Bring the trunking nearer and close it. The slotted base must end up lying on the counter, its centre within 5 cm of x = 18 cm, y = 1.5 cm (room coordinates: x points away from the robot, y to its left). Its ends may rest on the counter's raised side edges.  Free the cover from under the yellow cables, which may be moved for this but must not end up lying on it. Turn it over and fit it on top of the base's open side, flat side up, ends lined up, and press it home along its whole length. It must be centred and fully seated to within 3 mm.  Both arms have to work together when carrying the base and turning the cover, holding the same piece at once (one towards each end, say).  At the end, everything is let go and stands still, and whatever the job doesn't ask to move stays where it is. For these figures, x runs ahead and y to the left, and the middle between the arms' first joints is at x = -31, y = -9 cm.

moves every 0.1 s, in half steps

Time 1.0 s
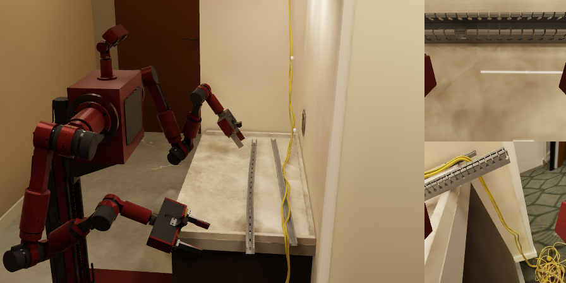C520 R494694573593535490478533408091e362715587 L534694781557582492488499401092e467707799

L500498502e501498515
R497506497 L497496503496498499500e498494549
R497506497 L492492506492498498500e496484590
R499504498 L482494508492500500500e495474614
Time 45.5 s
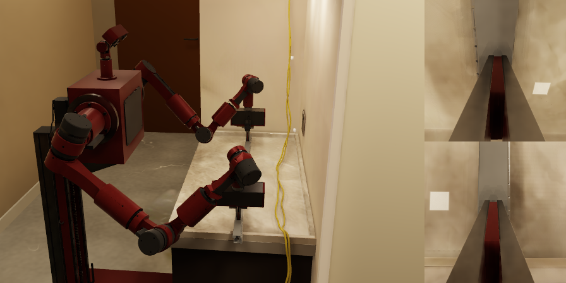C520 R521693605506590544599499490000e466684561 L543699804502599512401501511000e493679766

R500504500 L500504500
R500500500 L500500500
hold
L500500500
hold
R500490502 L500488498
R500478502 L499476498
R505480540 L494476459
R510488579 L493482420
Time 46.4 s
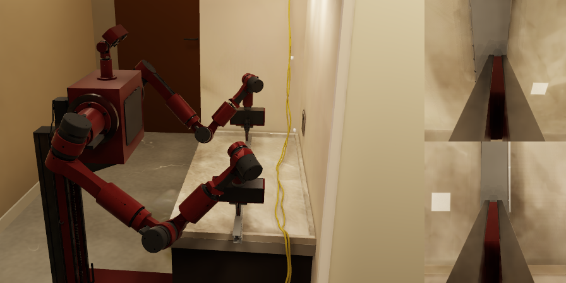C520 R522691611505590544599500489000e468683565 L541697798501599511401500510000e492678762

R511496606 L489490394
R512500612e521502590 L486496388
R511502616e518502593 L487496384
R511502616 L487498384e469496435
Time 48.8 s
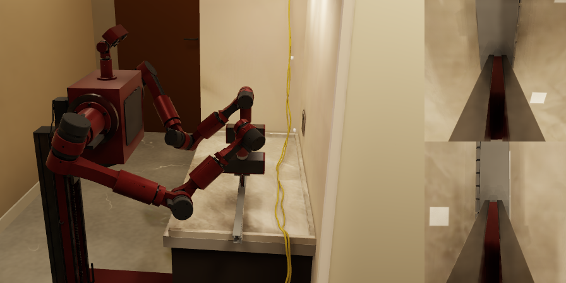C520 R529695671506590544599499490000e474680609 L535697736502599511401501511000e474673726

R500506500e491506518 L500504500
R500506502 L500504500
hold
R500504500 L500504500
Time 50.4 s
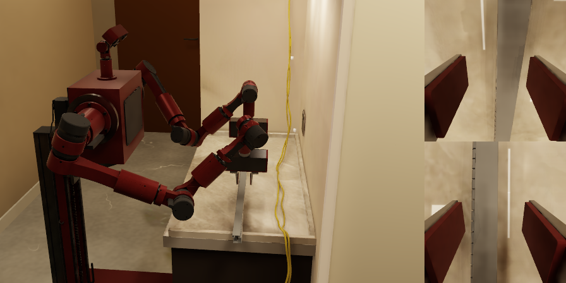C520 R530687659504590544600500490049e476677606 L539691743501599511401500511047e480670730

R513464404500502500540e514486460 L537464552500500500537
R509470420500502500528 L535468550500500500528
R508480444500500500516 L526476537500500500518
R506486467500500500509 L517484525500500498511
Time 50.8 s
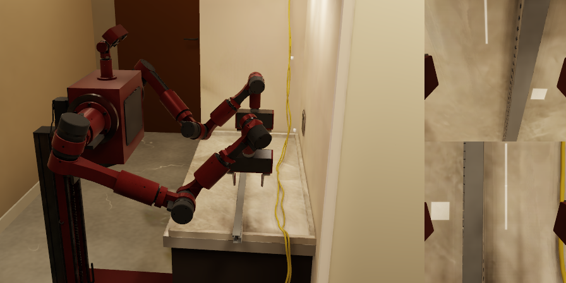C520 R532681644505590544599499489091e479674598 L546685752501599511401500511090e488665736

R501494486 L507492512
R499498496 L503498503
hold
hold
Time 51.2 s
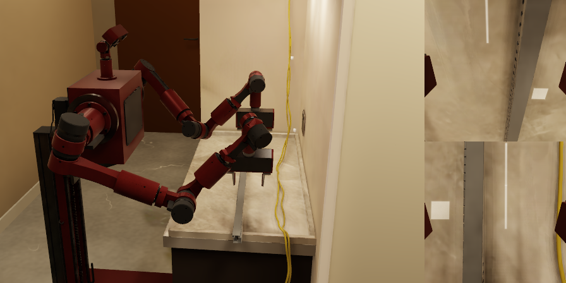C520 R532681643505590544599499490092e479674598 L546684753502599511401501511092e489665737

hold
hold
hold
hold
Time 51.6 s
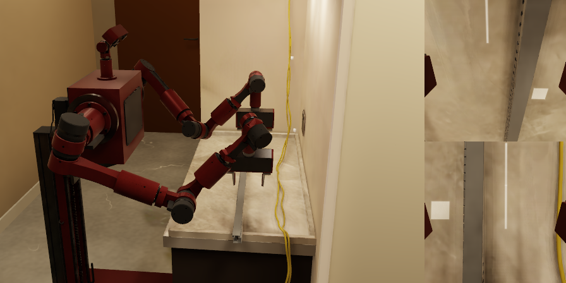C520 R532681643505590544599499490092e479674598 L546684753502599511401501511092e489665737

hold
hold
hold
hold
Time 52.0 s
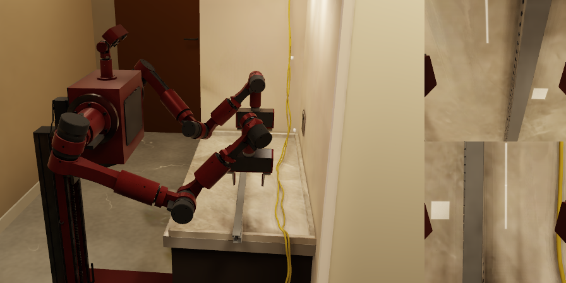C520 R532681643505590544599499490092e479674598 L546685753502599511401501511092e489665737

hold
hold
hold
hold
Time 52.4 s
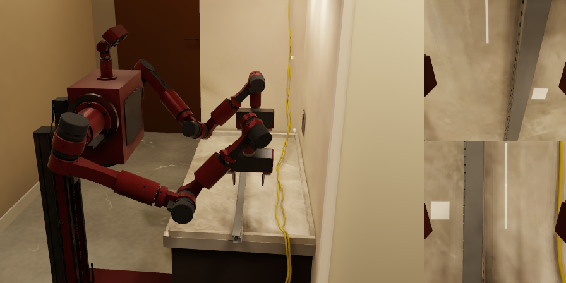C520 R532681643505590544599499490092e479674598 L546685753502599511401501511092e489665737

done
